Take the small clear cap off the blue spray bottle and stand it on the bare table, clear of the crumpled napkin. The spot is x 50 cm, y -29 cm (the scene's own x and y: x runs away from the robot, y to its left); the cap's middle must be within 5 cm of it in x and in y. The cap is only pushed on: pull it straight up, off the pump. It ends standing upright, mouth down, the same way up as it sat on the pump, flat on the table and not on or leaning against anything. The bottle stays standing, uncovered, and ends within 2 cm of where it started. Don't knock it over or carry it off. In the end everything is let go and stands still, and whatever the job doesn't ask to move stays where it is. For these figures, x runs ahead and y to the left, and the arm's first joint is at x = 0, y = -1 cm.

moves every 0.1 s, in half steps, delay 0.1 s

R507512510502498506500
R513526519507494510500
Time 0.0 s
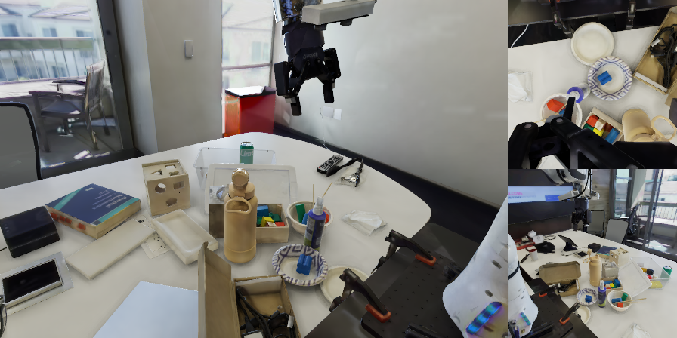C528 R531544394528595488421516441088e601444328

R526550539513490519500
R541568554517486527500
R558588567524480535500
R568600572528476541500
R570610570532474542500
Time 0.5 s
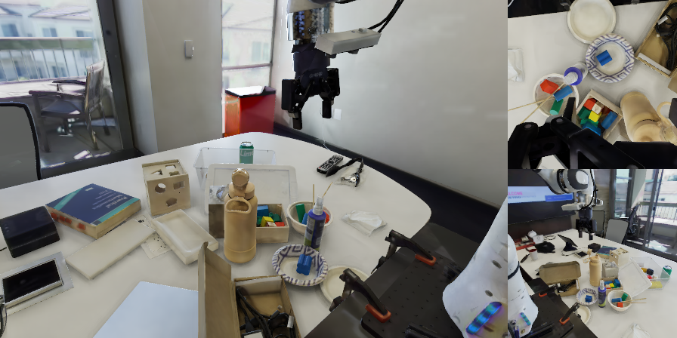C528 R533556402515599497422509438088e603444328

R570616566534474544500
R563620559534474542500
R559622557532474542500
R549622549530476540500
R541622548528478537500
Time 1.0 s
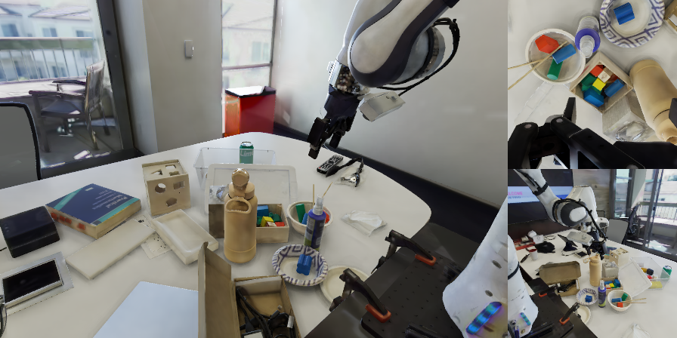C528 R544578415485597516431501428088e607444331

R530610544523482527500e529544707
R526610545523482523500e550564722
R532608538519486517500e549568712
R540616532515488513500e545574706
R543614520510490507500e538570688
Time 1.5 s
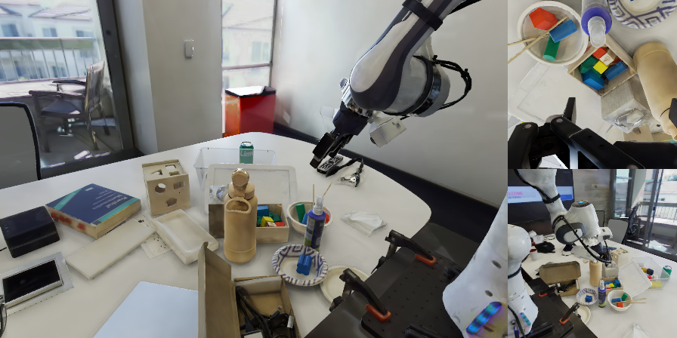C528 R544585421470592524435499424088e609446347

R542612508506492504500e529566669
R542608498502492500500e520560647
R538598494500494496500e510552622
R532580492500494494500e503542594
R518554495
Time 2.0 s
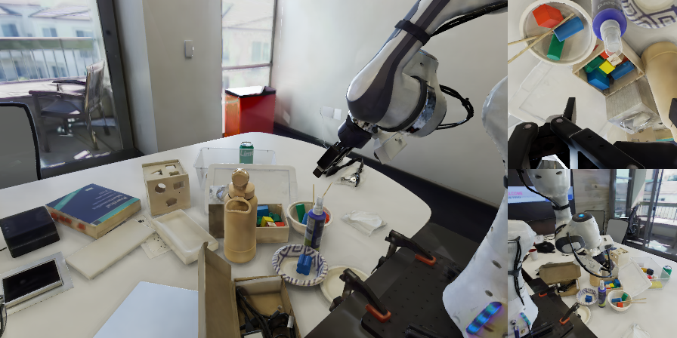C528 R548594423466590526437499422088e613450361

R504526502
R499508510
R499502514
R499500514
R499500512
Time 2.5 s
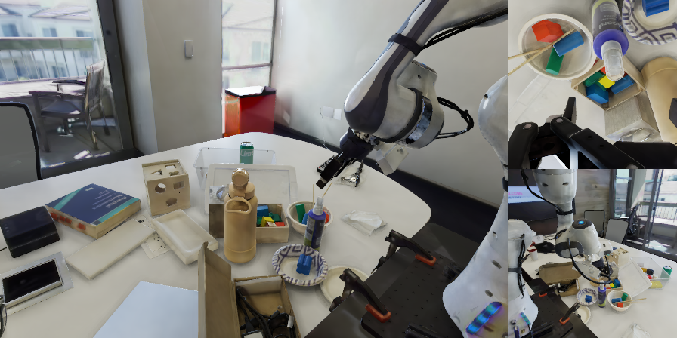C528 R550599422468591525438500421088e612453367

R496500506
R498500504
hold
hold
hold
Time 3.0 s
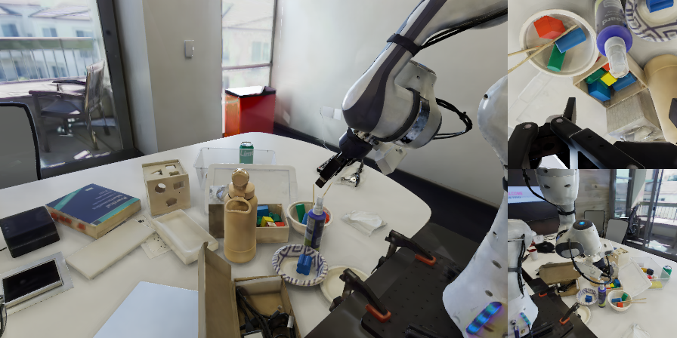C528 R550599423467591526439500421088e613454369

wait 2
R498518498
R498536496
R494556494
R490570495
R490568497
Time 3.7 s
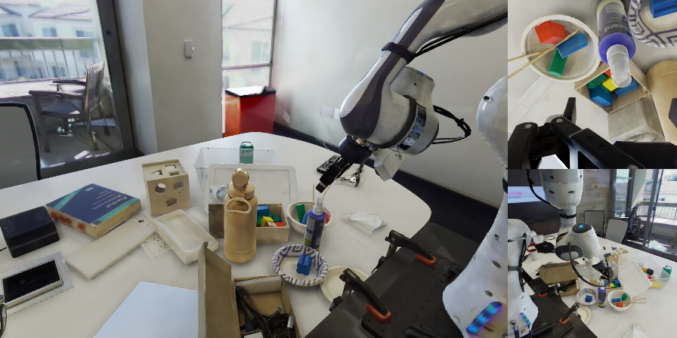C528 R550604422468591527438502421088e612457374

R490564501
R490548505
R490536507
R490520509
R492512508
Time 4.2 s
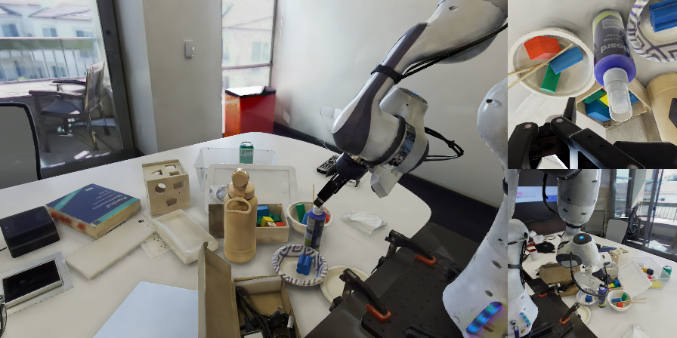C528 R550614421468591525439500421088e613467387

R492504508
R494498508
R494496508502500502460
R494496508502500502460
R494494508502500502460
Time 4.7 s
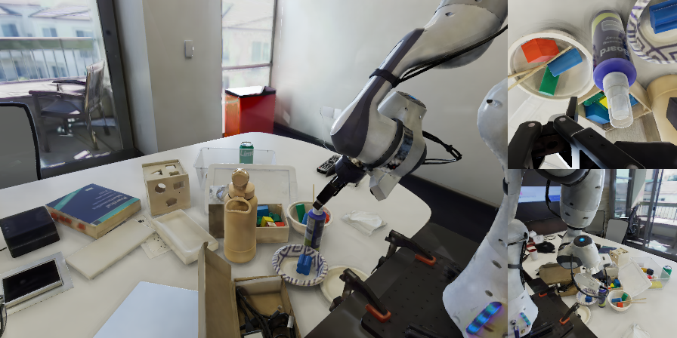C528 R550615421467591525438500421080e614469389

R494496508502500502460
R494496504502500502460
R494498502500500502460
R496498500500500502460
R496498500500500502464
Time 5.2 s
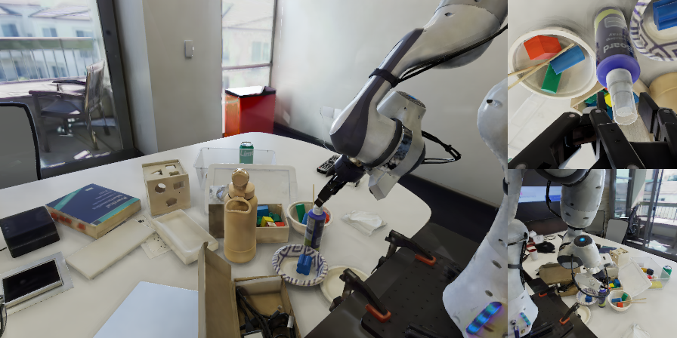C528 R550615422467591526438500421032e614469389

R496498498500500502473
R498498500500500500478
R498498500500500500478
R500498500500500500478
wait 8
R500494500
R500488500
R500480500
R500470500
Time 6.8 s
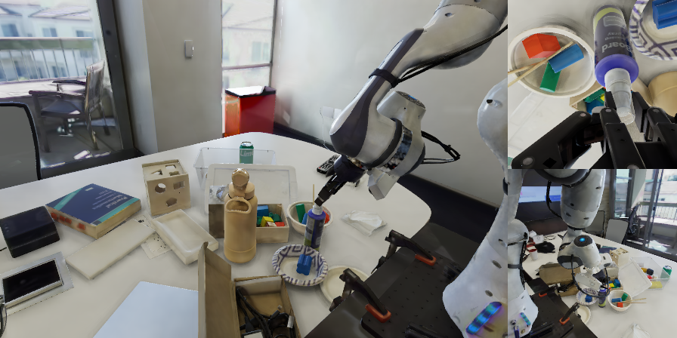C528 R549615422467591526438500421022e614469388

R502458498
R506448494
R511440489
R517434487
R521452485
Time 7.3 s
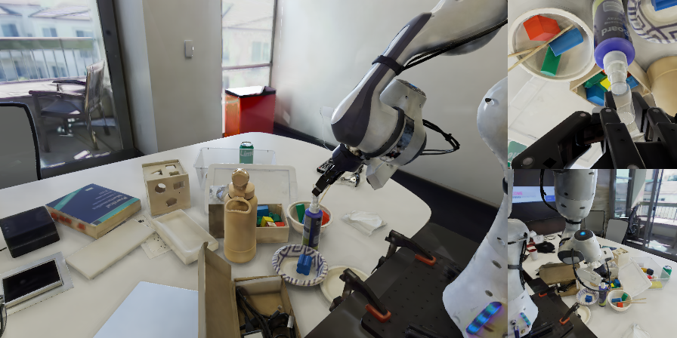C528 R546607424465589527438500421022e614463383

R523472483496500494490
R523492483496500494490
R517500483
R511502485
R509502485
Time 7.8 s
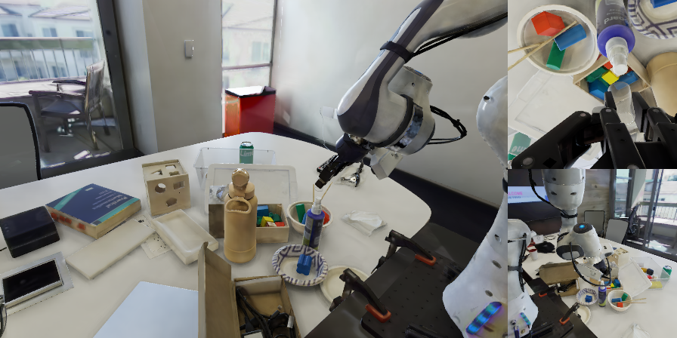C528 R548602424466590527438501421022e613457374

R507502490
R506500494
R504500496
hold
hold
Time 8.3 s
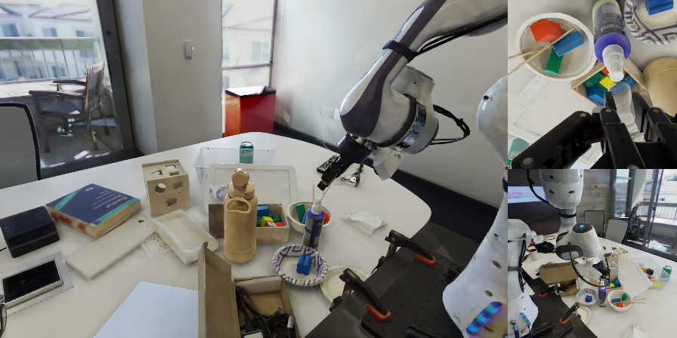C528 R549602422467591526438500421022e613456373

hold
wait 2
R511500515500496500490
R526498529500490500490
R551498553500482500490
R572498576502474500490
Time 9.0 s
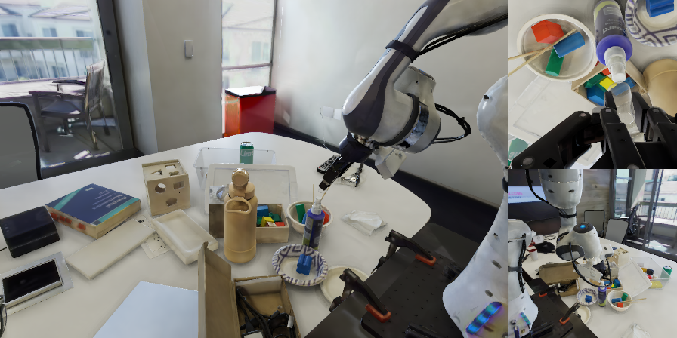C528 R551602423466591524440499420022e615456372

R591504597502468500490
R600508611502462500490
R600520617502460502490
R597528621500458504490
R586546620500456506490
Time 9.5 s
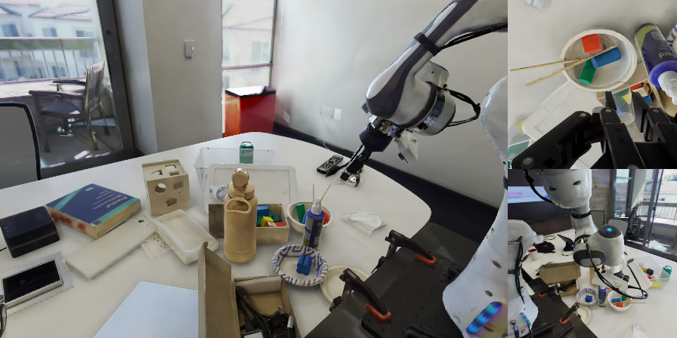C528 R570603439466592517456501410022e626457369

R579562622500456506490
R562588619500456508490
R544610616498456508490
R516638605498468508490
R497658596500478508490
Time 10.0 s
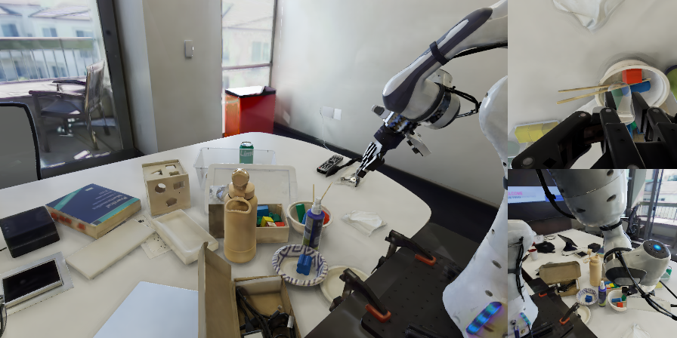C528 R588611458464593508479500402022e636469378

R474668575500488508490e520662615
R459670560500490506490e508662604
R455658548502494504490
R452646543
R456626534
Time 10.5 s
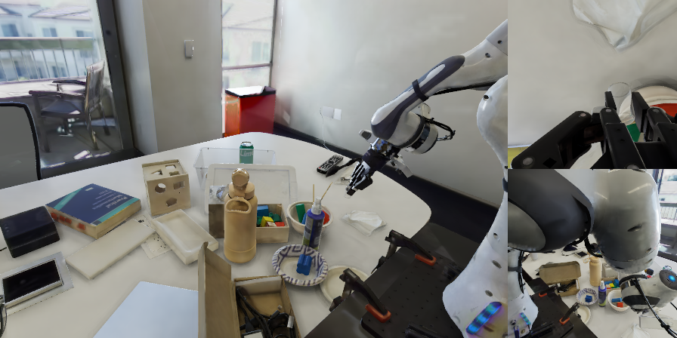C528 R585635467461592504486498401022e640491394

R461608528
R471588526
R479574521
R485562519
R489554515e491552519
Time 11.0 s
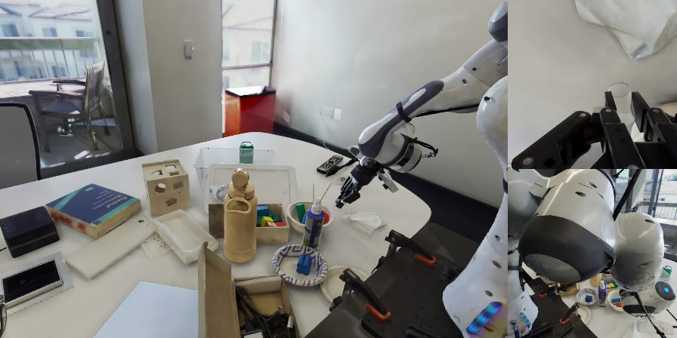C528 R580649469460591504486498401022e638503401

R491546513e493546514
R491542511
R493536510
R494532508
R494528508
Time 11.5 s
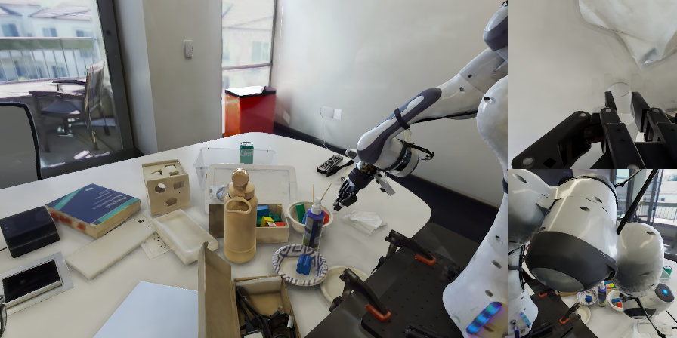C528 R579652470460592504486498401022e638507402

R494528506
R494528506
R494528506
R494526504
R494520504
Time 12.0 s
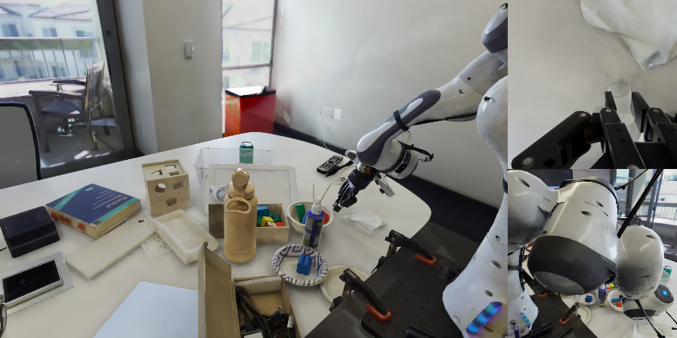C528 R579654471460592505486499401022e638508402

R496510504
R500506502
R502506500
R502506498
R502506498
R502506498500500500522
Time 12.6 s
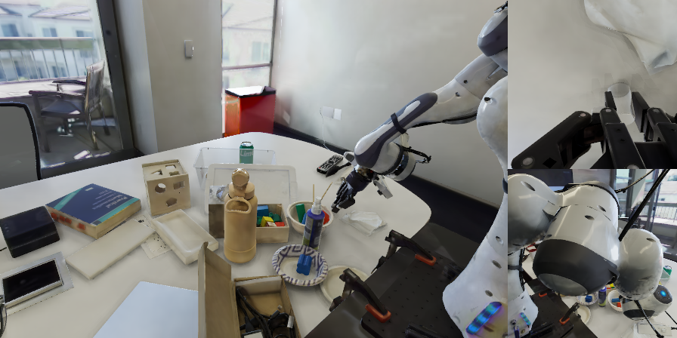C528 R578655471460592506486500401022e637510403

R502506498500500500522
R502506498500500500522
R502500500500500500514
R500494502500500500505
R500492502
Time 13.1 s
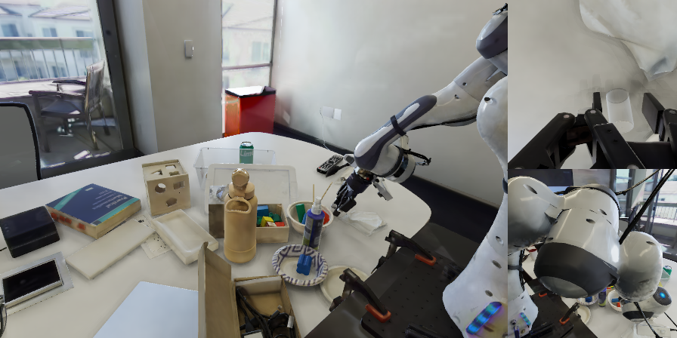C528 R578657471460592506486500401044e637511403

R500492502
R500492500
R500492498
R500492498
R500492498
R500494498
R504484496
R508474494
R517452489
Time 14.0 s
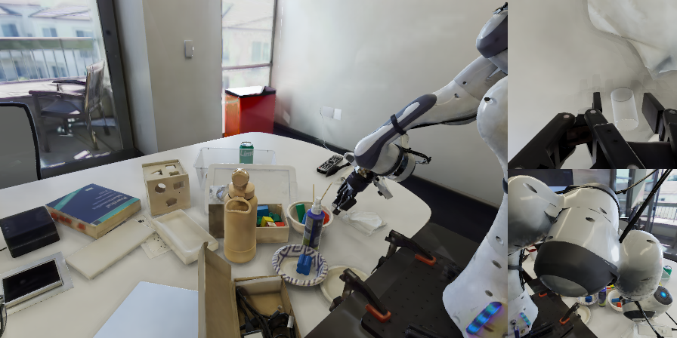C528 R578656472461592506486501401044e637510403

R525432485
R539408480
R549390475
R555376471494500502518
R556370467494500502518e554402421
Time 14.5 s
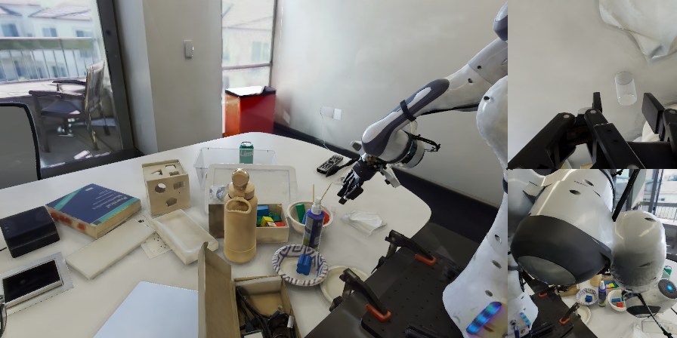C528 R583643474461592508485502401046e640501398

R550382465494498502540e546414423
R544398466496498500531
R528438468496498500523
R512468471496498500513
R501488476496498502505
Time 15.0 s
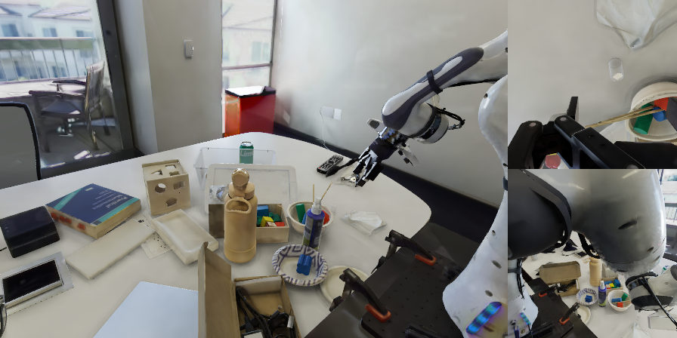C528 R592625472461592507485501401086e646488388

R497496480
R499498486
R501498488
R502496492
R502498494
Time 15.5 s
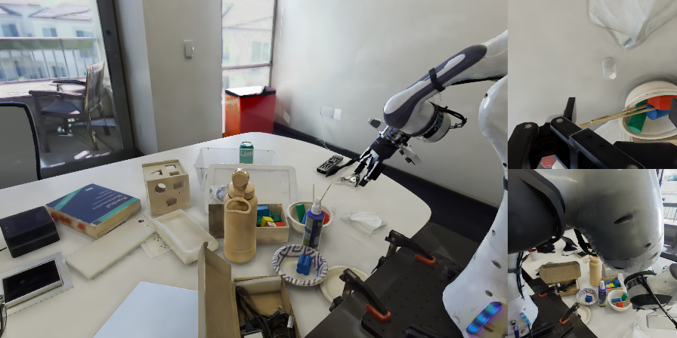C528 R592624470461592506486500401088e647486387

hold
hold
hold
hold
hold
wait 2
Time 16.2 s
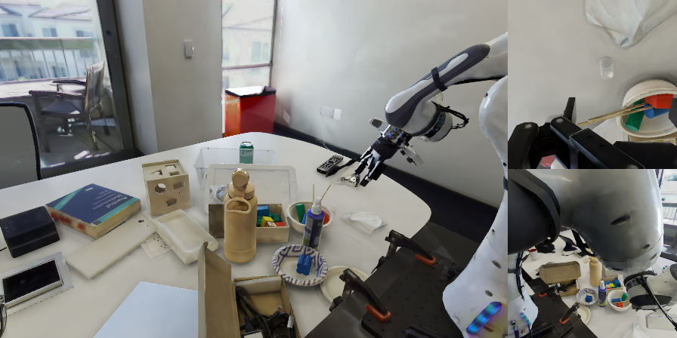C528 R592623469460592505485499401088e647486386

hold
hold
hold
hold
hold
